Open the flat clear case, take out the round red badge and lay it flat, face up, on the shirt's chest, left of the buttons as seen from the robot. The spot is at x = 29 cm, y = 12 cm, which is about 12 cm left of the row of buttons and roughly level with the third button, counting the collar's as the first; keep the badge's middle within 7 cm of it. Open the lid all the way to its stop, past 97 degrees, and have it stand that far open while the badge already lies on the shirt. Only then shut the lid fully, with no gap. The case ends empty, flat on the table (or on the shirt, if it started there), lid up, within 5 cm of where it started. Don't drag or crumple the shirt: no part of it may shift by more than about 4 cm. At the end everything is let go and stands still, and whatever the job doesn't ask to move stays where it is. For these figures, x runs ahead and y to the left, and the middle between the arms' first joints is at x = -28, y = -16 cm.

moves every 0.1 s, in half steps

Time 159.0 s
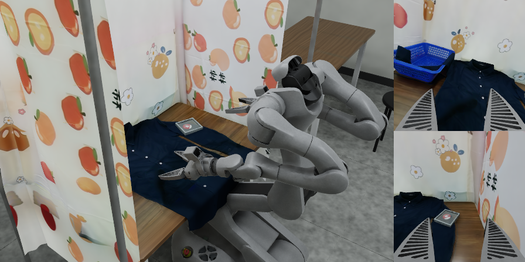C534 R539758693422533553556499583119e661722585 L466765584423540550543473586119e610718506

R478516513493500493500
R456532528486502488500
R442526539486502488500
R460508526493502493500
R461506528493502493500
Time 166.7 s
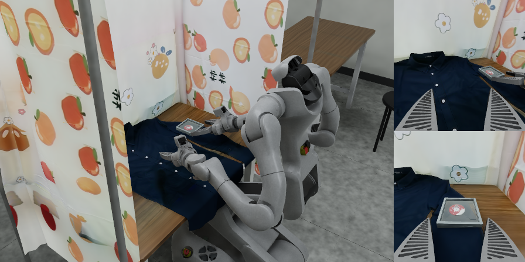C534 R497796699426546550555498583119e637758623 L470776629469542585591487540119e547738486

R520486486514500492500 L504516568493530505500
R514488485513498494500 L496510554496524505500
R509492489519496492495 L496506554497524507500
R505490489527496490495 L500512566495530506500
R504492492523496491494 L492506555496524508500
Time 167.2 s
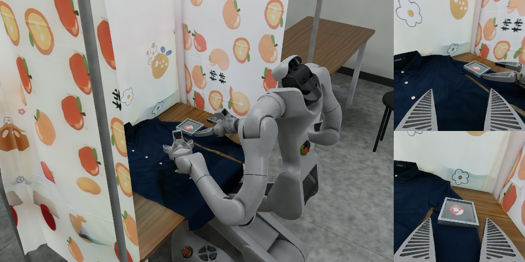C534 R500793697428542556553480583113e642757624 L473781645489545589598490517119e524739494

R504492495523496491494 L485504552496524508500
R503488493529496489494 L496512564496528508500
R503490493523498491494 L484504553497522510500
R504490495523498491494 L482500554497522510500
R503488493529496489494 L492508565496528508500
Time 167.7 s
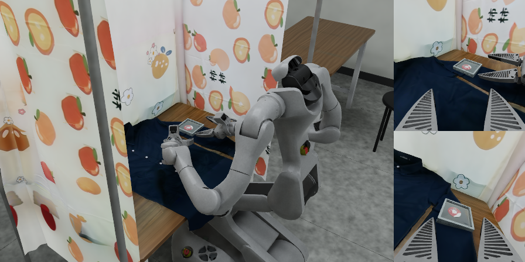C534 R501790695430534562549459577101e644756628 L476786659508548587600494494119e506738506

R503492493523496491494 L485500555497522507500
R502490496523498491494 L479496557499522508500
R504488495528496488494 L490506566497528510500
R504492495523496491494 L484496558499522508500
R503490498523498491494 L482492561500522507500
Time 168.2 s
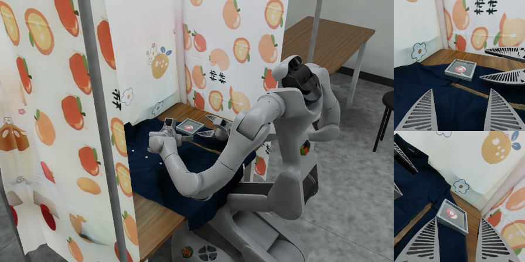C534 R502788693430526567542440568089e645756632 L476789672525552582596497473119e491735524

R503488493527496490494 L493506566497528507500
R502490496523498491494 L488498560499522506500
R502492496521498492494e499500506 L485490555499518506500
R502490496520498493494 L492500547499518506500
R502494496515498494494 L491496543499516506500
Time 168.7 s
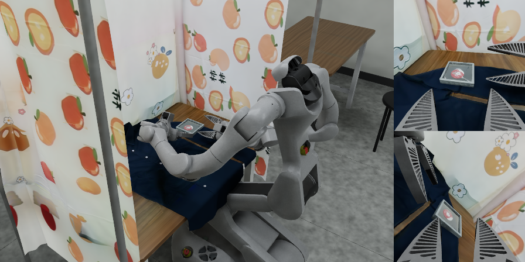C534 R502786692430519569537426557079e644756634 L477792684538555575590499456119e483730543

R500494497511498495494 L493496535501512504500
R500496497509498496494 L495496528501510504500
R500496497508500497494 L495500518500506503500
R502498499508500497494 L495500513500506503500e487474526
R500496497506500498494 L496502512500506503500e486472525
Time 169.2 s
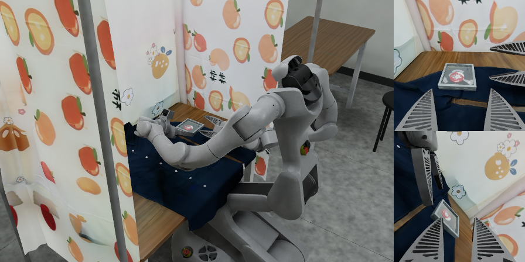C534 R503785692430516570534421551066e644756635 L478793689544557570585499447119e480725555

R500496497506498498494 L488494514
R500496497506498498494 L489494515501502502500
R502498499506500498494 L496498515501504502500
R502498499506500498494 L498498514500506503500
R499498498504500499494 L497500507e492478520
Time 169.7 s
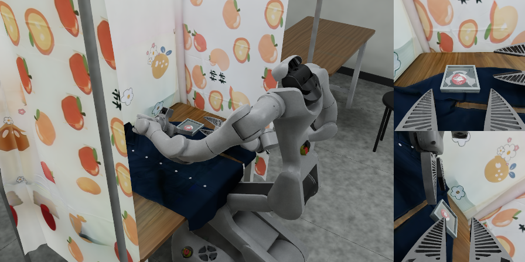C534 R503785692430514570532418548054e644756636 L478793692546557568583500444119e479721560

R499498498502500499494 L495498503
R499498498500500500494 L487494502
R498498497500500500494 L488498501
R498498497500500500494 L493500500
R499498498500500500494 L496498501
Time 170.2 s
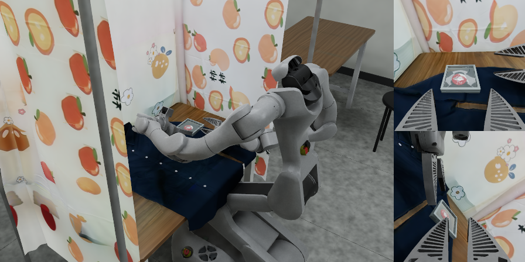C534 R503784691430513571532418547042e644756636 L477793692545557568583501444119e478719561

R500500500500500500494 L496498501
R500500500500500500494
R500500500500500500494
hold
hold
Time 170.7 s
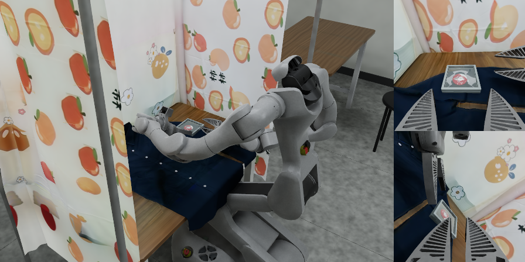C534 R503784691430513571532418547033e644756636 L477793692545557568583501444119e478719562

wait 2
L507512517
L515524531500502500500
L520526535
L517520532
L516516526
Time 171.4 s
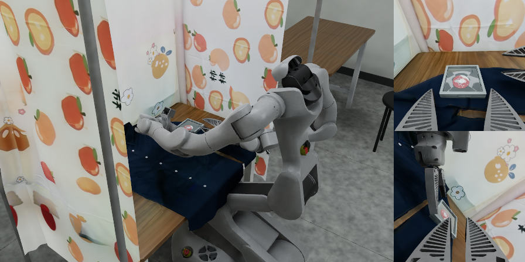C534 R503784691430513571532418547033e644756636 L479798699546557568583500444119e480719570

L514514520
L509512513
L507510510
L506508508
L505506504e500488514
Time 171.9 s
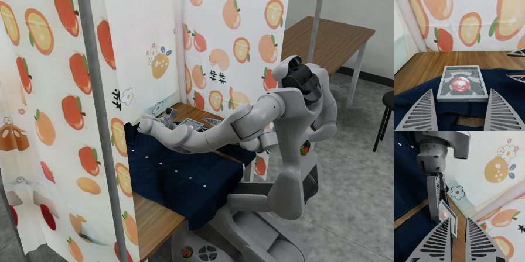C534 R503784691430513571532418547033e644756636 L482800702546557568583500444119e481718574

L504506499e497490507
L496500498
L500498500500500500495
L502502499500500500495
L503504498499500498494
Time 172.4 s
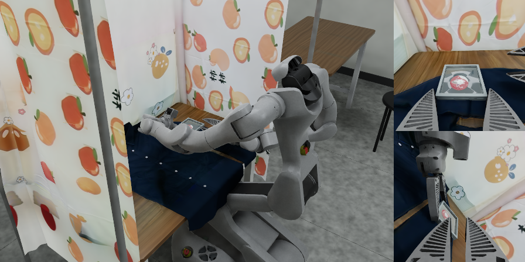C534 R503784691430513571532418547033e644756636 L482800702546557568583501444113e481717574

L503502498499500498494
L503502498500500500495
L503502498500502500495
L500498497500500500507
L502492499
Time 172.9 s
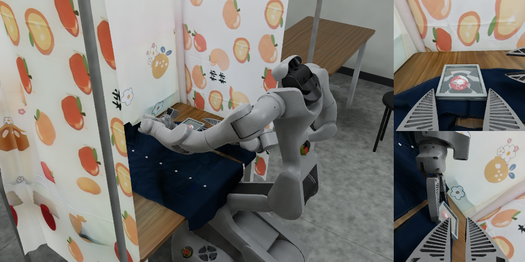C534 R503784691430513571532418547033e644756636 L483800701546557568582501443113e481717574

L501484502497500502500
L502478506492500506500
L501472509487500509500
L499472506486500512500
L496470508483500514500
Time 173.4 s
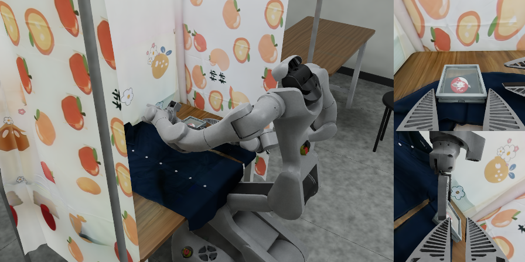C534 R503784691430513571532418547033e644756636 L484795702543566562582499443113e479713573

L496472508480500517500
L500466510478500518500
L502464510478500518500
L504464512478502518500
L504466512478502518500
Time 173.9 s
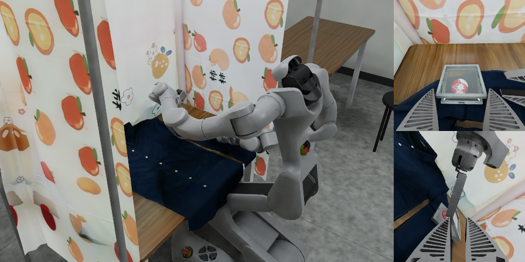C534 R503784691430513571532418547033e644756636 L484790703532583546583499444113e479701583

L501470512480500517500
L501474512482500515500
L500482510483502514500e537436562
L501488509483502514500e544440562
L494488509490500510500
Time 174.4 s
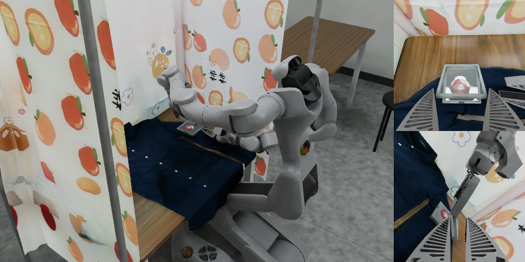C534 R503784691430513571532418547033e644756636 L484788703523592532582500443113e486689596

L498496504495500506500
L493506497496500505500
L495506496495500503500
L496502498e511486512
hold
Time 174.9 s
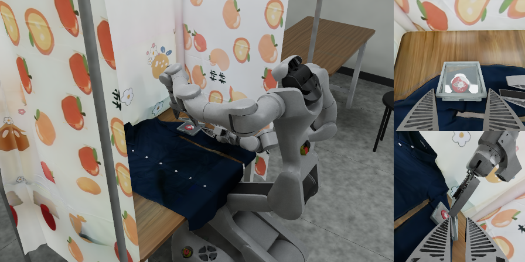C534 R503784691430513571532418547033e644756636 L484789703520594528583499444112e490686600

L499494506
L499496506
L501496504
hold
hold
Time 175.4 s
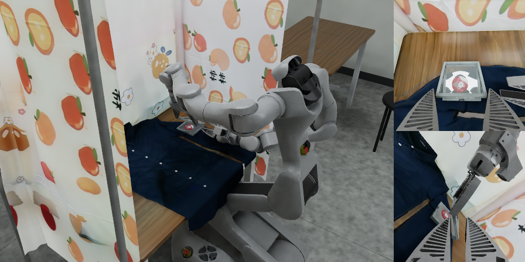C534 R503784691430513571532418547033e644756636 L484789703519594528583500444112e491685601

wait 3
R495502496502500499495 L495500493
R491504494502500499495 L492500489
R488506494503500498500 L487502482
R488504494 L486504480
R489504495503502498500 L488506484
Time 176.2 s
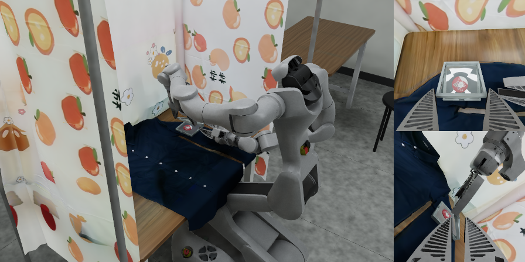C534 R500785690430513571531417546028e641758635 L482788701519594529582501443112e487685598

R489504495 L492506489
R489504495504502499500 L497504492500498500514
R489502495506502498500 L499504496500498500508e497486500
R488504494 L500504497499500498506e502484503
R488502494503502498500 L490494500
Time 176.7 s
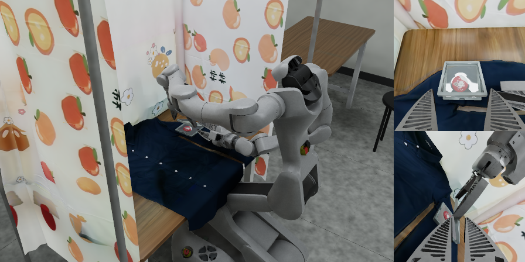C534 R498787688431512572530415543028e637759633 L481789700520594529582500443119e486684596

R486502500 L489476488
R483502507 L486462473
R480504517 L469462463
R476506522 L466474455
R477506526 L472488461500498500495
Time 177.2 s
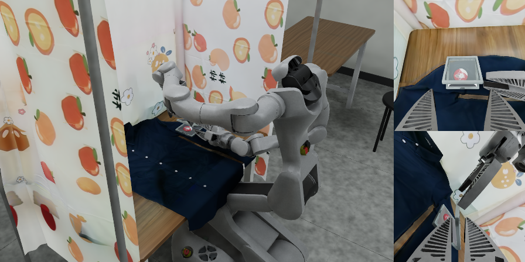C534 R494787690432512572529414542028e633760634 L477782694519594529582501443119e480682590

R477504523 L479496471499498498495e483478475
R484504516 L490500485499498498494e494478492
R491502511 L488496496501500502494
R497502507502500499495 L496498498500500500494
R498502504502500499495 L500502497500500500494
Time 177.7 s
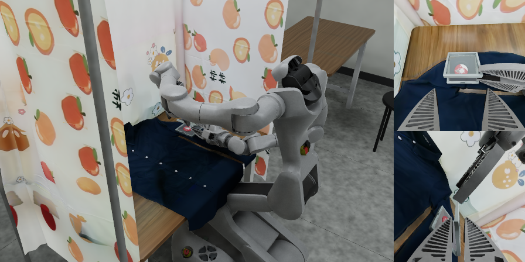C534 R490788693432512572529414542024e630761635 L474781691519594529582501443106e478679586

R500502503500500500494e500500493 L502502499499500498494
R501502502500500500494 L500502497499500498494
R503504500500500500494 L500500500500500500494
R501502502500500500494 L503500500500500500494
R501502502500500500494 L499500498500500500494
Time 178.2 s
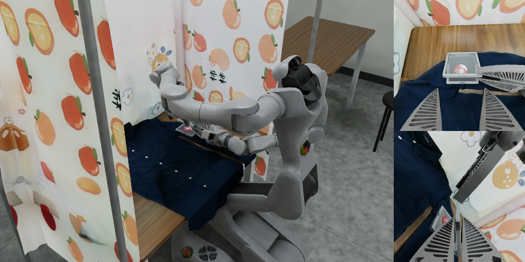C534 R490788693432512572529414542012e630761635 L475781690519594529582500443093e478679587

R501500502500500500495 L499500498500500500494
R501500502500500500495 L499500498500500500494
R500500500500500500495 L500500500500500500494
R500500500500500500495 L500500500500500500494
R500500500500500500495 L500500500500500500494
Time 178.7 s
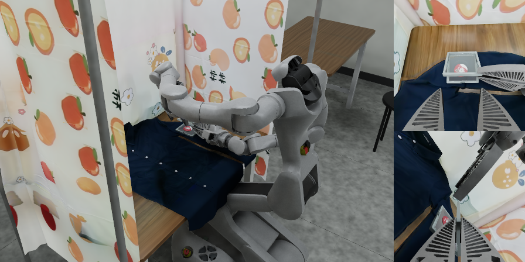C534 R490788693432512572529414542009e630761634 L475782690519594529582500443081e478679586

R500500500500500500507 L500500500500500500494
L500500500500500500494
L500500500500500500494
L500500500500500500494
L500500500500500500494
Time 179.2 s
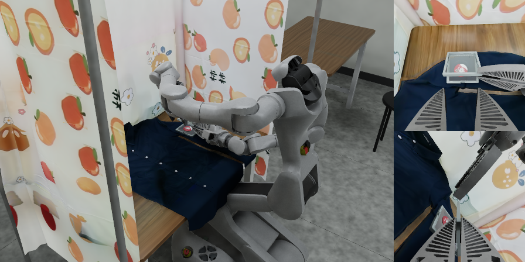C534 R491788693432512572529414542009e630761634 L475782690519594529582500443068e478679586

L500500500500500500494
L500500500500500500494
L500500500500500500494
hold
hold
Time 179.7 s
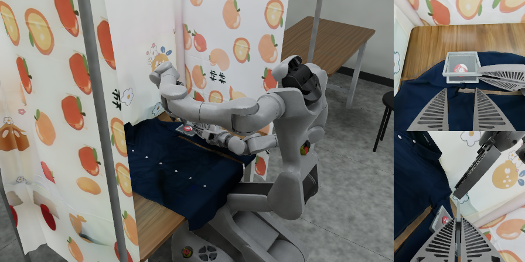C534 R491788693432512572529414542009e630761634 L475781690519594529582500443058e478679586

hold
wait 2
R505490507487500509500
R509480513475500517500
R514476512468500520500
R514478512468500520500
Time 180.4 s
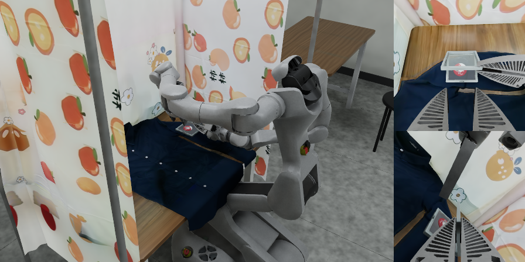C534 R492784697431516570539426555009e634760634 L475782690519594529582500443058e478679586

R515480514469498522500
R516482513469498522500 Le503486505
R516486513469498522500 L505508507503500498500e501494502
R516488513469500522500 L501508519508500497500
R518490515468500520500 L511518519510500493500
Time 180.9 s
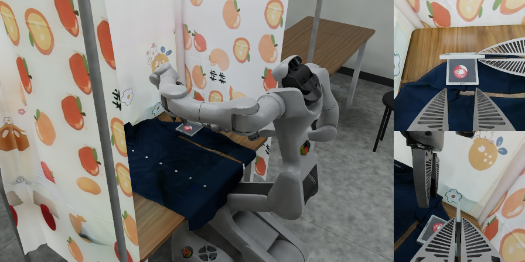C534 R496779702427520565551453572009e642757631 L475783692521593532582501443058e478679586

R519492516468498520500 L514524517509500491500
R519494516468498520500 L515526514509500491500
R519496516468500520500 L514524517509500491500
R517500517469500522500 L513524515509500491500
R518502519469500522500 L514524517509500491500
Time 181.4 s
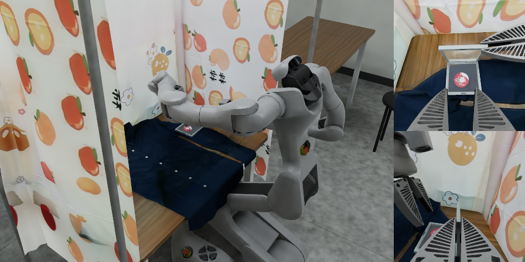C534 R500776708422523559557485581009e647755627 L478787697526588539582501442058e478685585

R519504521468500520500 L516524516509500491500
R518506519469500519500 L515522514507498493500
R512508511481500511500e498498477 L511516509504498495500
R510508508484500509500e496500481 L507514507505500497500
R510508510482500510500 L510510510507500495500
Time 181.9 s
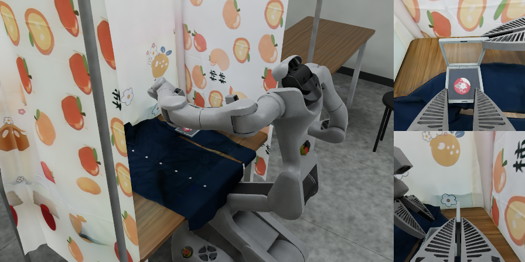C534 R503776712419523554557509582009e647754623 L480791700529585544582501443058e478689585

R510508510485500510500 L509512509504500495500
R507508507487500509500 L507510507
R505508504491500504500 L510508503502500496500
R505508504492500503500 L510508503
R506508505489500505500 L508508504503500498500
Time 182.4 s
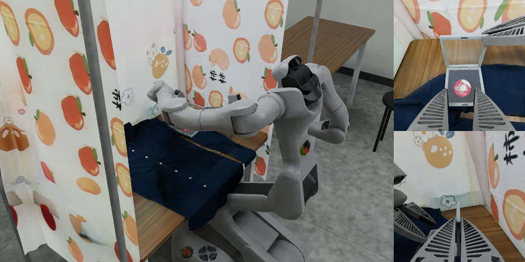C534 R505777714417523552556520581009e647754622 L480792701531584545582501443058e478691585

R505508504491500504500 L509506506
R502506499497500500515 L507504503
R498504497503500498515 L506502501
R498502497503500498510 L506500501
L506500501
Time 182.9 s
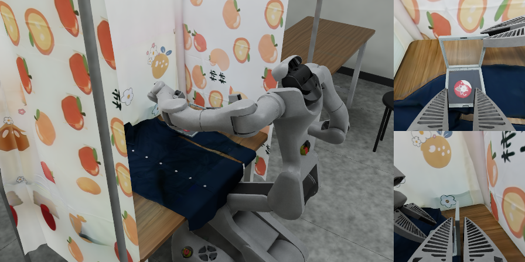C534 R505778715417523551556521581022e647754622 L481793702531583546582501443058e478692585

L504502502
hold
hold
hold
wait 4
L510512510
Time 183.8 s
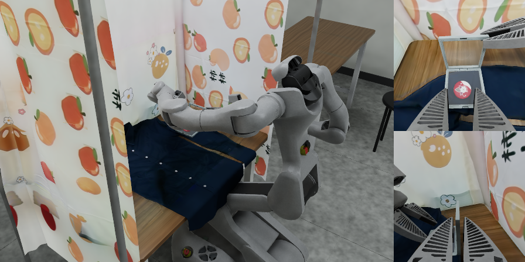C534 R505778714417523551556520581022e647754622 L481793702531583546582501443058e478692585

L518522519502498499500
L521526519
L516524516
L510518510
L502518503
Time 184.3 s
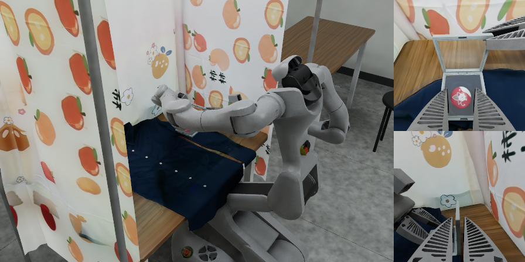C534 R505778715417523551556520581022e647754622 L485799706532582547583500444058e481695589

L497514500
L497510500
L497506500498500501495
L496504498498498501495
L498502497498500501492
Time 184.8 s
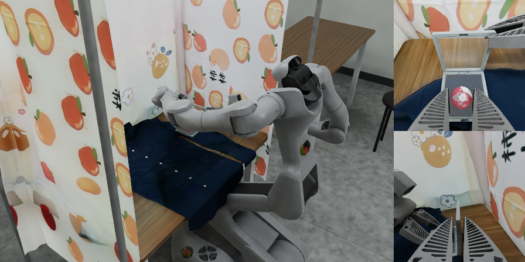C534 R505778715417523551556520581022e647754622 L485800706532582547583500444053e482696590

L497502495498500501492
L497502495498500501492
L497502495498500501492
L498502497498500501492
L496502498498500501492
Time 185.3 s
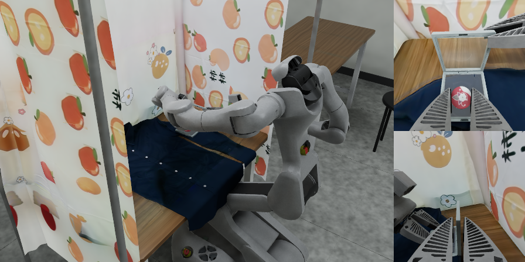C534 R505778715417523551556520581022e647754622 L485800706532582547583500444044e482696590

L496502498498500501495
L498502497500500500495
L497488495500500500506
L495474496
L493462497
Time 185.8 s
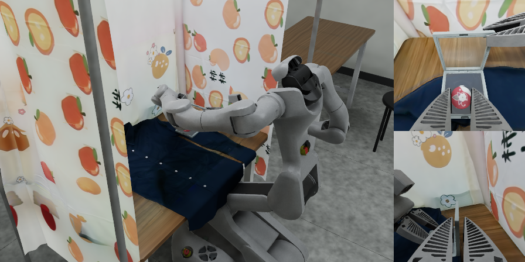C534 R505778715417523551556520581022e647754622 L484798705531583546583500444044e481695589

L497458500
L499466498
L500472500
L502480503
L505486507
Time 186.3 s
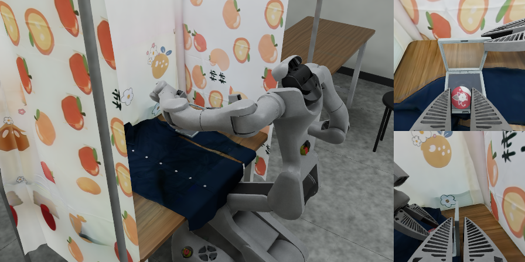C534 R505778715417523551556520581022e647754622 L483794703531583546583501444044e479692586

L506490505
L506490505
L507490507
L507490507
L506492505
L505496504
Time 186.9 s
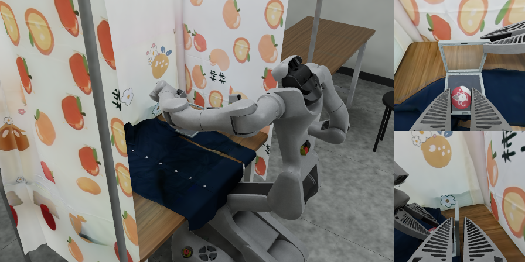C534 R505778715417523551556520581022e647754622 L483793704531583547583500444044e479692586

L502498503
hold
hold
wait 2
L483494475500496500500
L467488450500492500500
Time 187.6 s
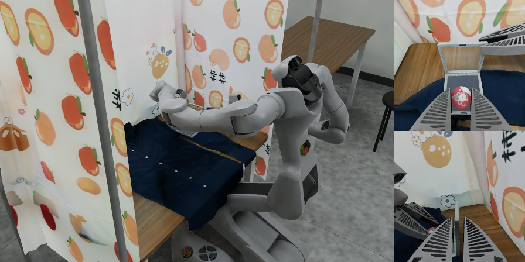C534 R505778715417523551556520581022e647754622 L483791702531582547583500444044e477692583

L460494450498490501500
L458502447498484501500
L456506441498476501500
L454512435498476501500
L456514433497476500500
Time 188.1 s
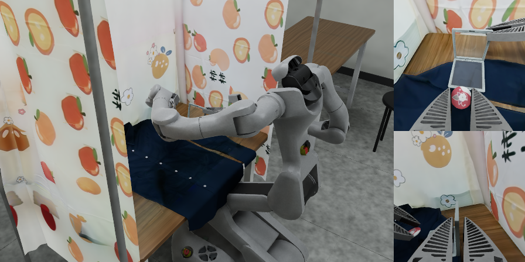C534 R505778715417523551556520581022e647754622 L473789690523582552591501458044e470693565

L453512430497474500500
L456514431497474500500e494530421
L456516431497474500500e497534423
L459524424496472501500
L461522427496474501500
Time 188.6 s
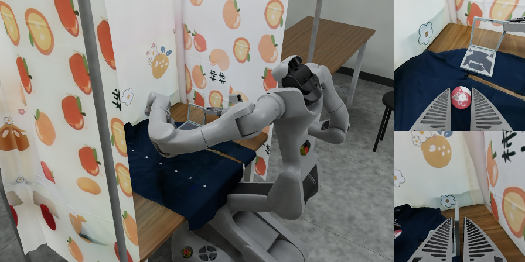C534 R505778715417523551556520581022e647754622 L462789675511582556598501480044e469699547

L459520428496476501500
L459518428497474500500
L460518430497474500500
L461520427496474501500
L459518428496474501500
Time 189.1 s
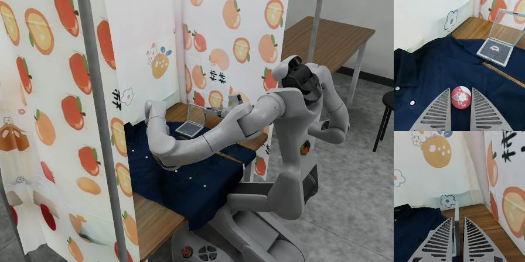C534 R505778715417523551556520581022e647754622 L451790661498582557600501502044e471702533

L462520429497476500500
L462520429497474500500
L461518427497474500500
L465520429494476499500
L462518429494476499500
